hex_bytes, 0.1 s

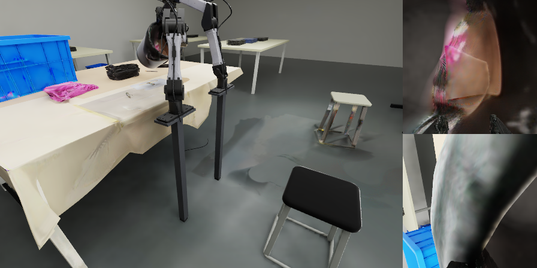R -287 20 1508, -59 59 55, 43 81 -40, 4. L -206 139 1434, -53 14 84, 85 1 53, 29. Camera 1143, 0 50 87, 100 0 0

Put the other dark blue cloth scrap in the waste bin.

800800800800800800FFF8318157687FF8107F6B11
